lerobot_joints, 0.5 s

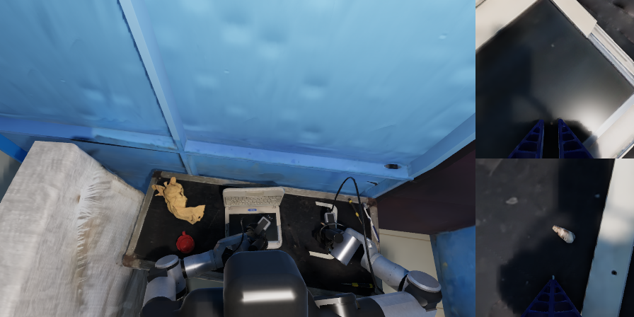R joints -13 -75 46 -106 -37 40 -37, 318 -387 14, 42 -1 -91, -4 -100 0, 1. L joints -40 16 -65 -93 13 64 52, 329 -94 22, 40 -37 -84, -68 -74 0, 15. Camera 56 25 1299, 47 -3 -88, -6 -100 0
{"right_j1.pos": -13.3, "right_j2.pos": -74.7, "right_j3.pos": 45.9, "right_j4.pos": -105.7, "right_j5.pos": -36.5, "right_j6.pos": 39.8, "right_j7.pos": -36.7, "right_grip.pos": 1, "left_j1.pos": -39.7, "left_j2.pos": 16.1, "left_j3.pos": -65.5, "left_j4.pos": -92.6, "left_j5.pos": 13.0, "left_j6.pos": 63.7, "left_j7.pos": 51.6, "left_grip.pos": 15}

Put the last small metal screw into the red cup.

{"right_j1.pos": -13.3, "right_j2.pos": -74.7, "right_j3.pos": 45.8, "right_j4.pos": -105.7, "right_j5.pos": -36.5, "right_j6.pos": 39.8, "right_j7.pos": -36.7, "right_grip.pos": 16, "left_j1.pos": -39.7, "left_j2.pos": 16.1, "left_j3.pos": -65.5, "left_j4.pos": -92.6, "left_j5.pos": 13.0, "left_j6.pos": 63.7, "left_j7.pos": 51.6, "left_grip.pos": 0}
